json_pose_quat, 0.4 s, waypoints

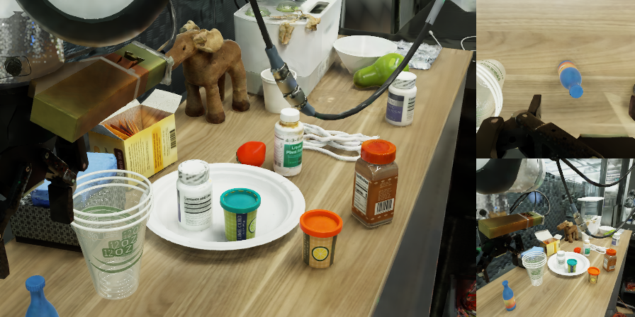R 610 338 147, 0 3 -100, -16 99 3, 84. Camera 197 679 504, 45 -76 -47, -86 -51 0
{"arm": {"position": [0.610, 0.338, 0.147], "rotation": [0.000, 0.078, -0.997, -0.016], "gripper": 0.084}}

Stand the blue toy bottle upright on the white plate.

{"arm": {"position": [0.614, 0.336, 0.102], "rotation": [-0.001, 0.070, -0.998, 0.000]}}
